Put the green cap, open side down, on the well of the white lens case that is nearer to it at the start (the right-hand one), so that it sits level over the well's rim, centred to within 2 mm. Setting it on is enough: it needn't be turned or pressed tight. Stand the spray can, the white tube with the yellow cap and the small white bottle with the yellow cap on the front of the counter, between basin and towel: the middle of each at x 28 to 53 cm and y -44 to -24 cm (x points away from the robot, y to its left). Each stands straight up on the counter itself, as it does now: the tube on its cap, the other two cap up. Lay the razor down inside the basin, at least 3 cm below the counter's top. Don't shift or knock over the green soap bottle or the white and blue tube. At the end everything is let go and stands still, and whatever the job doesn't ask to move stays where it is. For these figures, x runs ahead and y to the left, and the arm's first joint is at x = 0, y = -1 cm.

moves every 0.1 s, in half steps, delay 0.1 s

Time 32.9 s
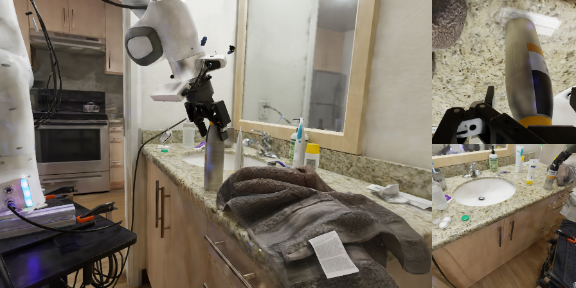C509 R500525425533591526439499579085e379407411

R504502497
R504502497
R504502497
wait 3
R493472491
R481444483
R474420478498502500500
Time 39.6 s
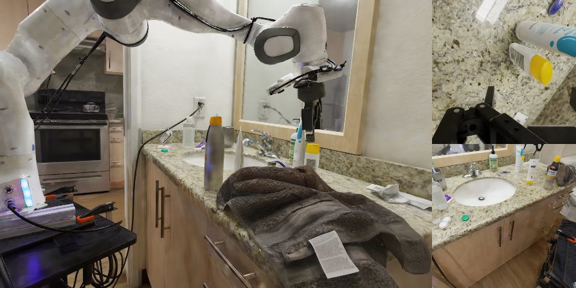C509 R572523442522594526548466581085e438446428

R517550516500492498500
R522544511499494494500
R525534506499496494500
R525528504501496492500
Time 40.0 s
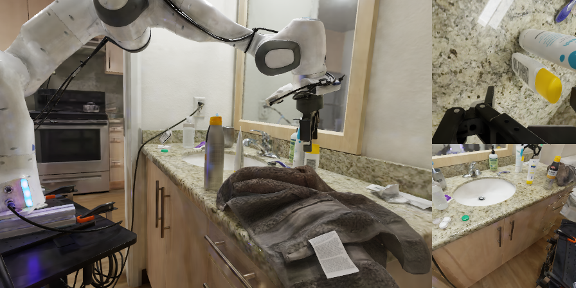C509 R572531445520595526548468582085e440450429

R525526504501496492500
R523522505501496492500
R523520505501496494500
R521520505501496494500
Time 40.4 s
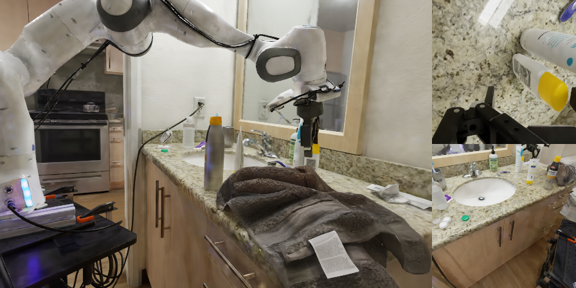C509 R573535446520595525547468582085e441453429

R521520505503498493500
R521518503503498493500
R518512501503498493500
R518506499503498493500
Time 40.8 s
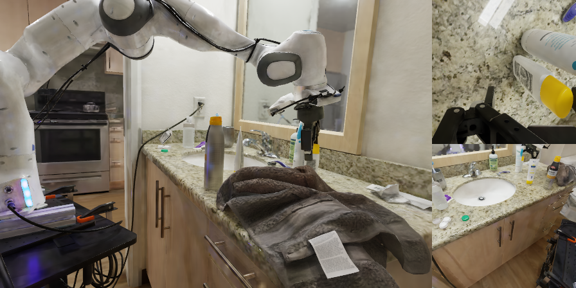C509 R574537446519595525547468582085e442455430

R518500499503498491500
R516500502503498491500
R514500502503498493500
R512500502503498493500
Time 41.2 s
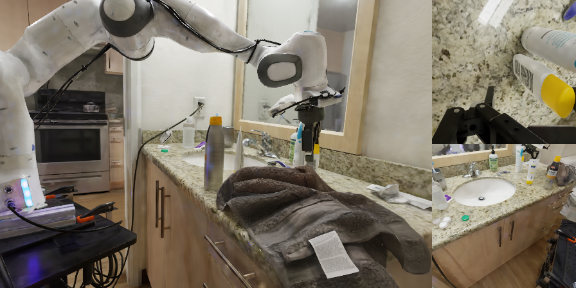C509 R574538446520595525547468582085e443455429

R510502500503498495500
R508502501
R504500501
R505500503
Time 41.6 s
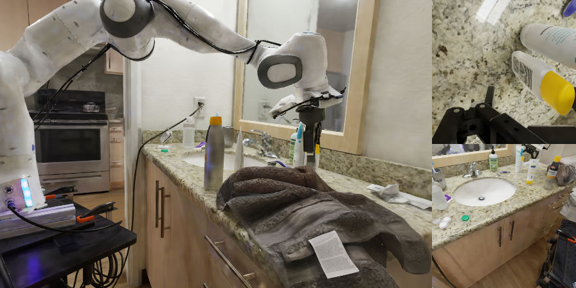C509 R576538446522594526546467582085e443455429

R503498504
hold
hold
hold
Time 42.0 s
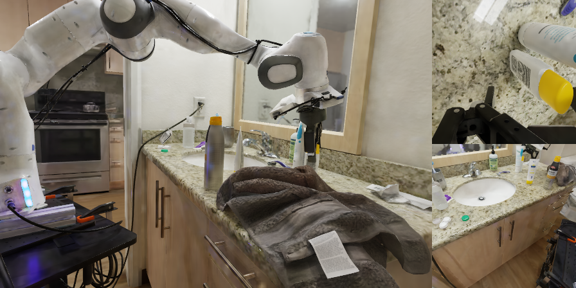C509 R576538446522594527545466582085e443456429

hold
hold
R498500498498500500460
R498500498498500500460
R498500498498500500460
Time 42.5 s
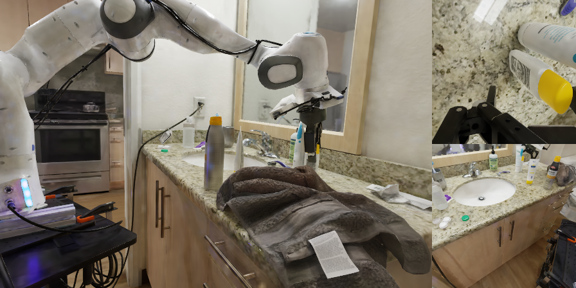C509 R576538446522594527545466582077e443456429

R498500498498500500460
R498500498498500500460
R498500498498500500460
R498500498498500500460
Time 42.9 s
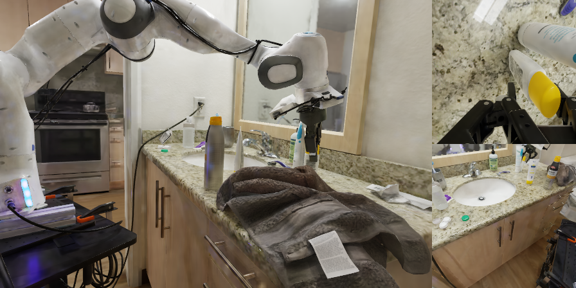C509 R576538446522594527545466582038e443456429

R498500498498500500467
R498500498498500500476
R498500498498500500478
R498500498498500500478
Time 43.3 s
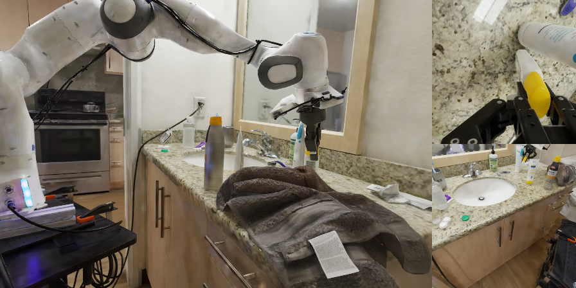C509 R576538446522594527545466582022e443456429

R498500498498500500478
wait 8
R499484494
R500466488
R488450474498502502490
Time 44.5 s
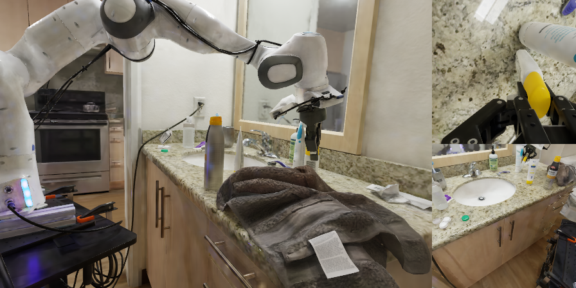C509 R576538446522594526545467583022e443456429

R476436465498506502490
R448436461497508507490
R421444461497512509490
R417458474497510509490
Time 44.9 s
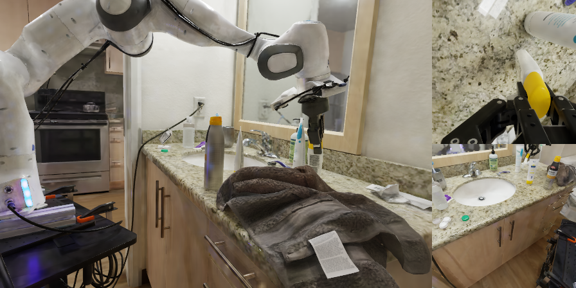C509 R575531440524594523546469583022e441451429

R404464496497512509490
R399468513497514509490
R412474520497512507490
R413474538497512505490
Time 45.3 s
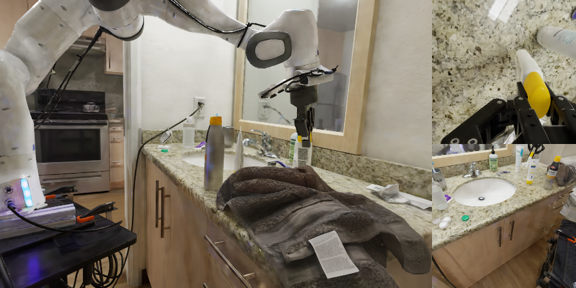C509 R565527438521596519551473582022e434440430

R414474549495514505490
R412472560495516505490
R431476551496512503490
R433474555496512503490
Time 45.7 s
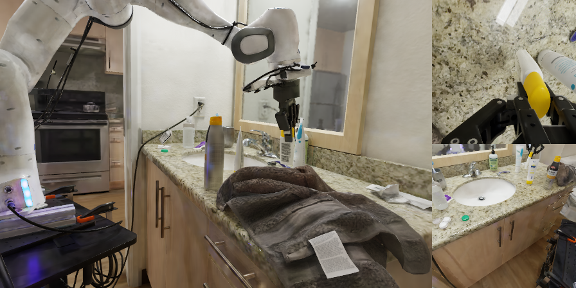C509 R553524446518597514556478580022e425431434

R436474556496514503490
R433472563495516505490
R445474553496512503490
R444476555496512503490
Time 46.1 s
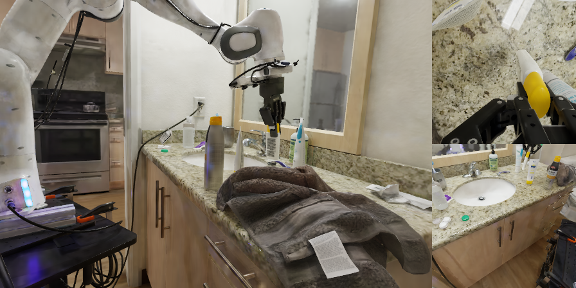C509 R546522453516598510560482578022e419427437

R438476556496514503490
R432476561497516505490
R443478551498514502490
R434482546497514505490
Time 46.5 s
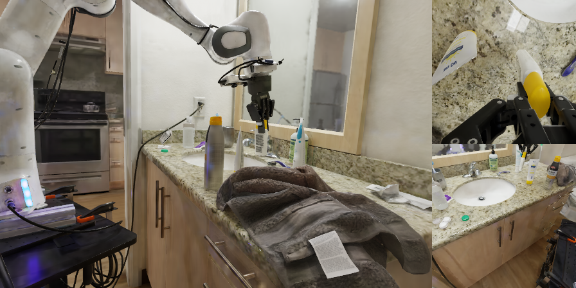C509 R538521461515599506565486575022e414424439

R425488540495516507490
R415490539495516507490
R403498529495516509490
R394502518495516509490
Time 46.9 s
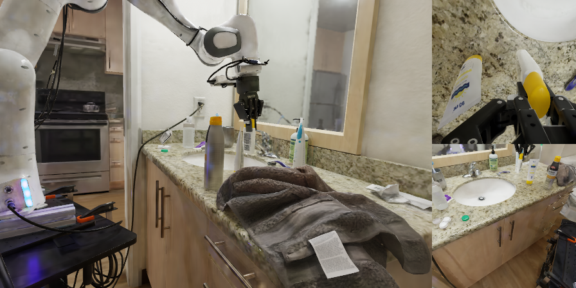C509 R528521468513599501570490571022e408421440

R389506505495516509490
R417498499499512506490
R421502488499512504490
R422506480501512504490
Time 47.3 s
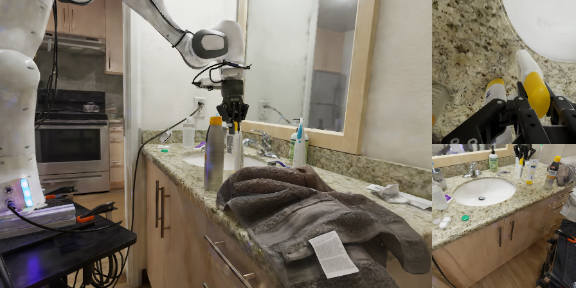C509 R515524469508600497574496567022e402417438

R419512474499512504490
R427518475500512502490
R440520481500510500490
R453516487502510500490
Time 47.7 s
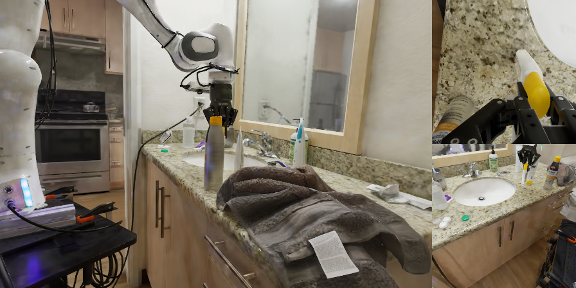C509 R504529465504600493577501564022e398414435

R473516494502508498490
R488512502504506497490
R501510504503504495490
R505508507503504495490
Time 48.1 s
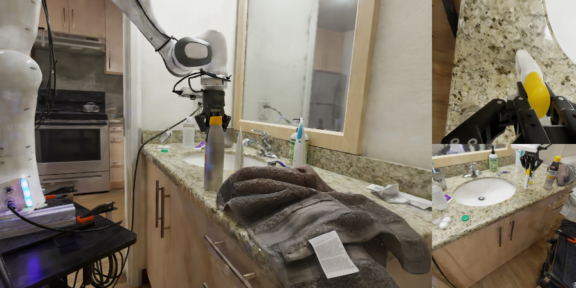C509 R499534462502600493578503562022e397413433

R509506509503504495490
R512508510503504495490
R514510510503504495490
R514510512503504495490
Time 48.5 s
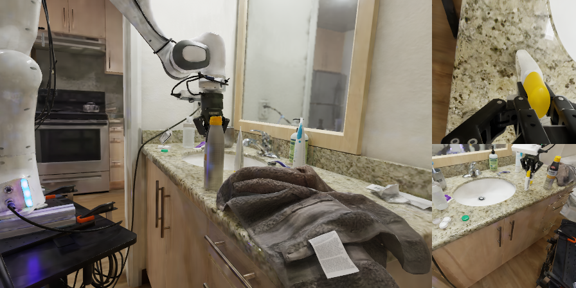C509 R498536462503600493578502562022e397413433

R514506512504504497490
R514502514504504497490
R514496514504504497490
R514496514504504497490
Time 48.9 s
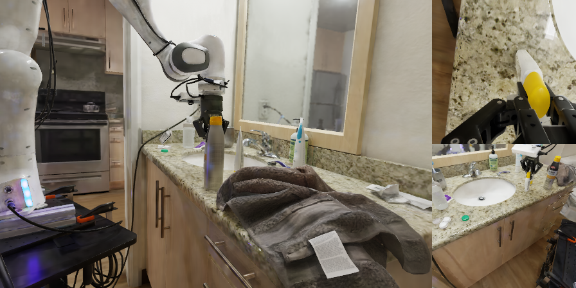C509 R498537461503600493578502562022e397413434

R514496514504504497490
R514496514504504497490
R514498514504504497490
R512498512
R510498511
R507498507
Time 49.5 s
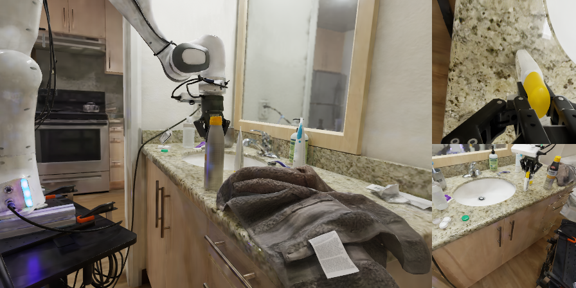C509 R499537462504600494579501561022e397414434

R503498506
hold
hold
hold
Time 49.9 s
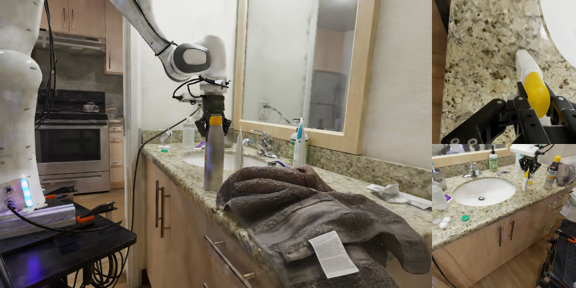C509 R500537464504600494579500561022e398414435

R497500496
R499500496
R497500496
R497500496
R497500496
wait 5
R498500500500500500533
R498498498500500500533
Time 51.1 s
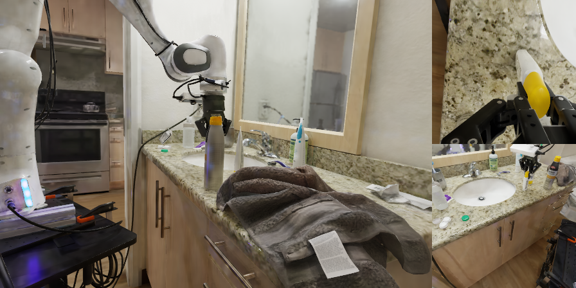C509 R500537463504600494580500561022e398414435

R498498498500500500533
R498498498500500500524
R498498498500500500515
R498498498500500500507
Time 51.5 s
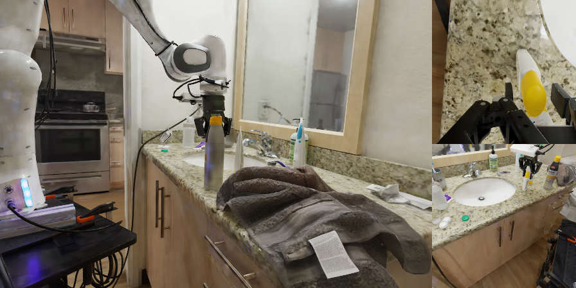C509 R500537463504600494580500561052e398414435

hold
hold
hold
hold
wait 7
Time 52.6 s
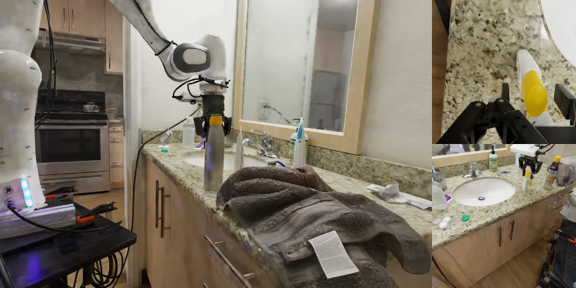C509 R499537463504600494580500561055e398414434

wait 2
R500472502
R498444502
R499420504
R501404508
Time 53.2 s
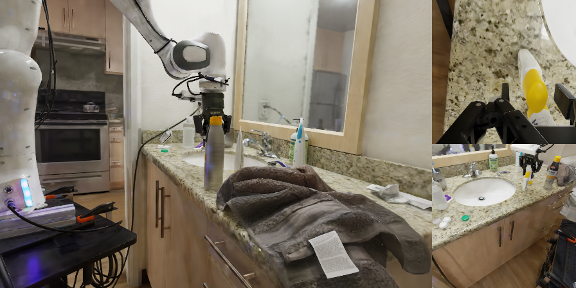C509 R499534463504600494579500561055e396413433

R521414517502502498500
R540428524503504495500
R566460532505506493500
R585486540505508493500
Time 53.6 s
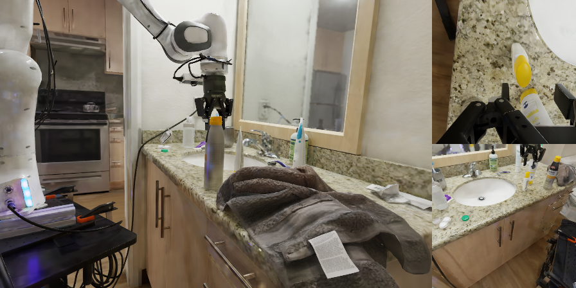C509 R501521465505600497580498560055e393411429

R598506544507510493500
R610526546507510493494
R617538549507508493494
R623546552509506491495
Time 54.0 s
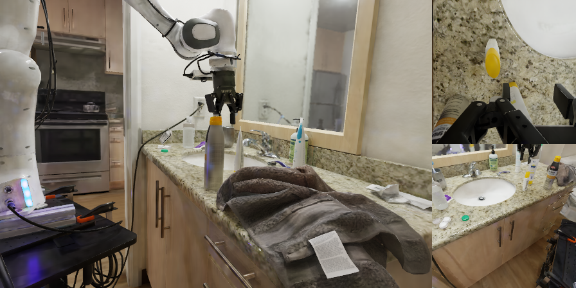C509 R510518469509600500583493555051e397413433

R602542543507504491500
R602544543507502491495
R604544545506502489495
R612546548508504489500
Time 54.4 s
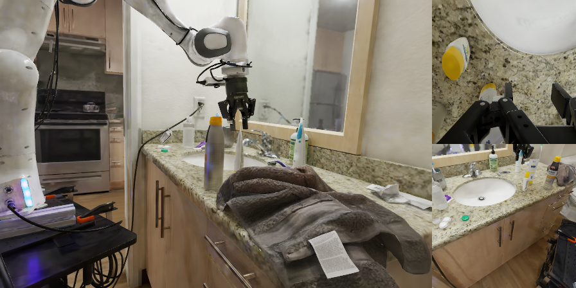C509 R522522473511599503585489551046e405419440

R595542540506502489500
R599546541506502489500
R602550545508502489500
R611552550510502488500
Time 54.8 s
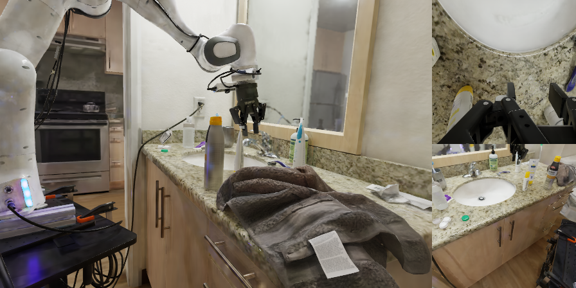C509 R533526477516599506587483547044e413426445

R593546540509500491500
R595552540507500491500
R593552542507500491500
R592550545506500489500
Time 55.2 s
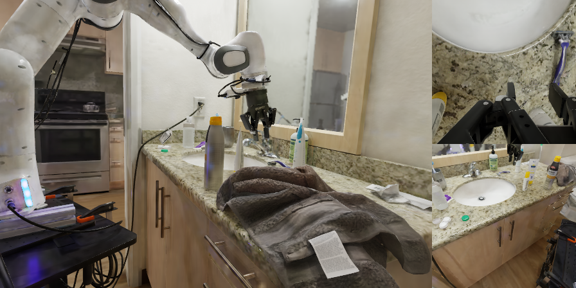C509 R542530480518598508587480544044e419432447

R586550544506500489500
R568544536505498491500
R558542534505498493500
R552540533503498493500
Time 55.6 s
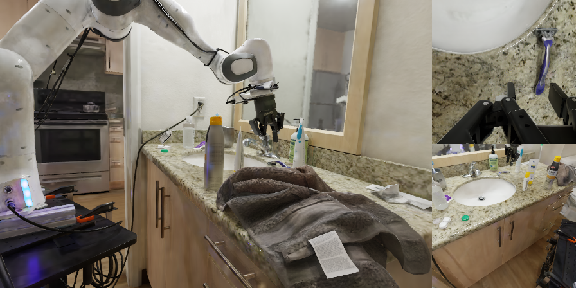C509 R551534483521597509587477543044e425438449

R547538531505498495500
R543538530503500495500
R539538530503500495500
R535538529
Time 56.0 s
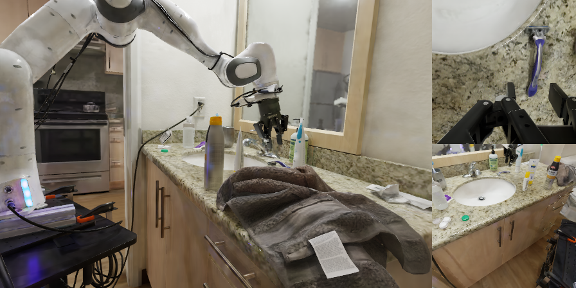C509 R555536484523597510587475543044e428443450

R533536529
R531536530506500497500
R526532526
R522530525
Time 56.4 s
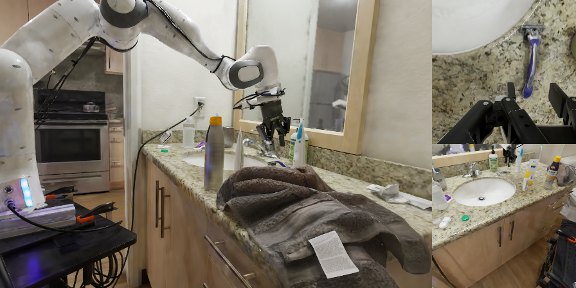C509 R557538485524597510587475543044e429445451

R518526524
R514524524
R512524524
R512524523
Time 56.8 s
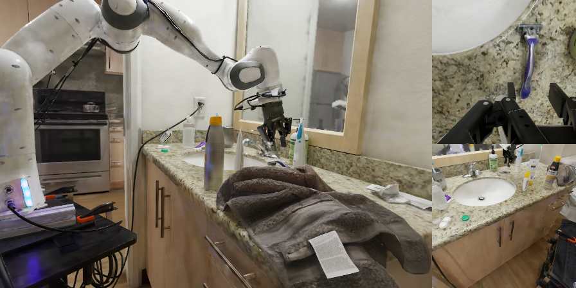C509 R558538485524597511587474542044e430447451

R511524519
R510518513
R509510505
R506500501
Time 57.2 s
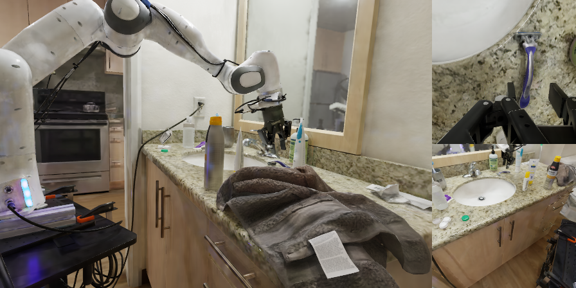C509 R559542488523596512587474542044e431449452

R504494497
R500492498
R498494498
R496498499
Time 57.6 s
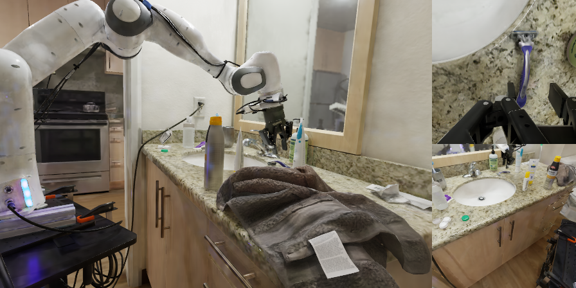C509 R561542488525596512587473542044e432450452

R494498499
R494500499
R494500499
R494500499
R494500499
R494500499
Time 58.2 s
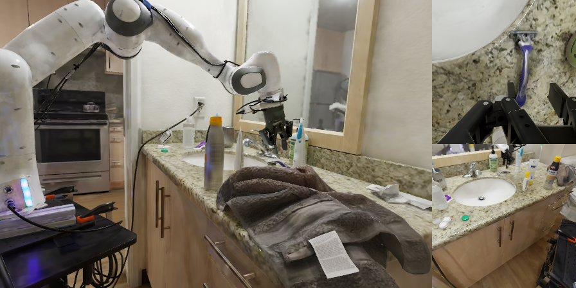C509 R561542488525596512586473542044e432450452

R494500499
R494498499
R496498499
R496496501
R496496501
hold
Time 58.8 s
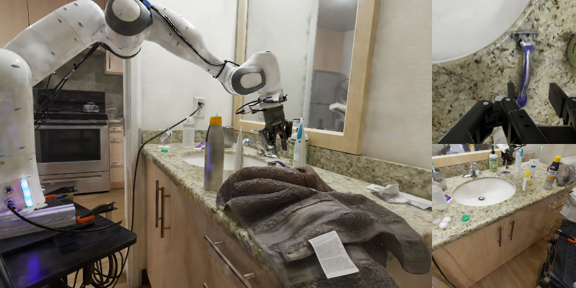C509 R560542488524596512587473542044e432450451

hold
hold
hold
hold
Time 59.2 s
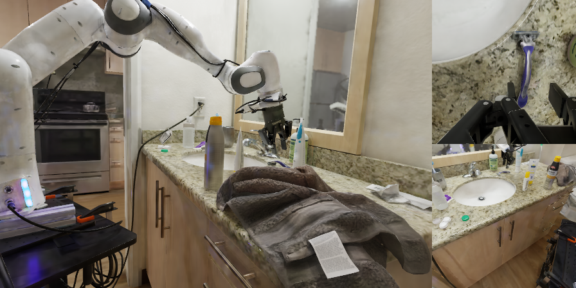C509 R560541488524596512587473542044e432449451

R510524500
R518542501498498500500
R522552501
R529558502
R533554505
R535548507
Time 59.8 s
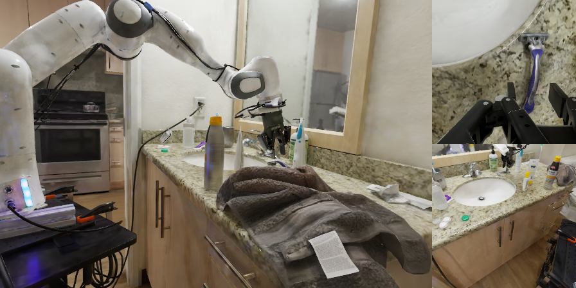C509 R559547488523597511587474543044e433452452

R535538507
R533532507
R531530505
R531528505
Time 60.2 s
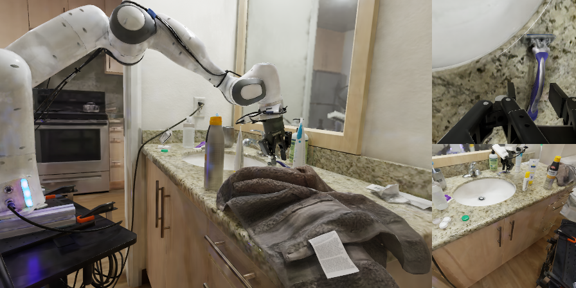C509 R560551488523597511586474543044e434455452

R529530506
R529526506
R527522504
R525516504
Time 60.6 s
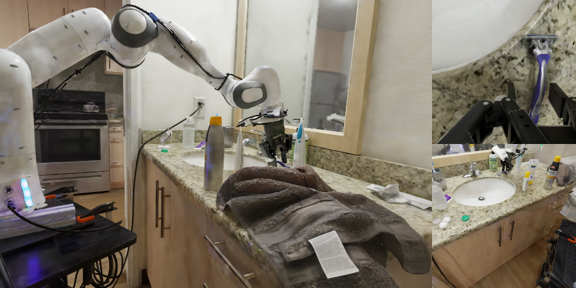C509 R561554488523597511586474543044e435457453

R525512502
R523510503
R523512503
R521510503
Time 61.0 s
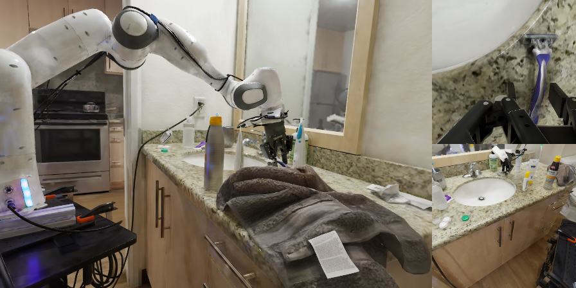C509 R562555488523597511586474543044e436459452

R517504505
R509504507
R500500500
hold
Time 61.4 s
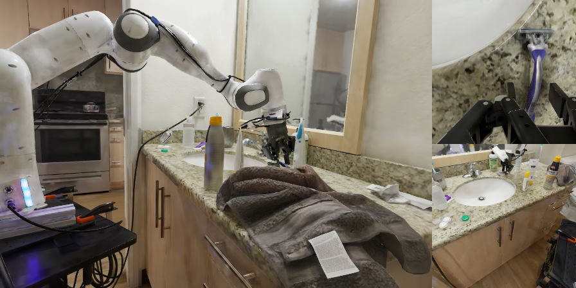C509 R564555488524596512586473543044e437460452

hold
hold
R498500500500500500460
R498500500500500500460
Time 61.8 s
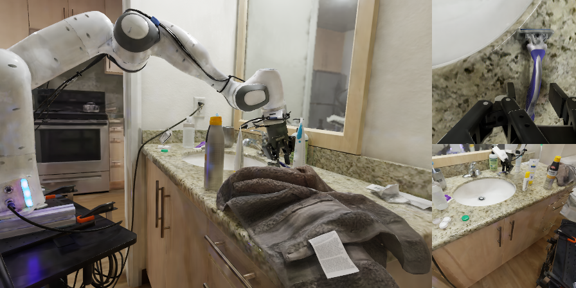C509 R564555488524596512586473543042e437460452

R498500500500500500460
R498500500500500500469
R498498502500500500478
R498496502500500500488
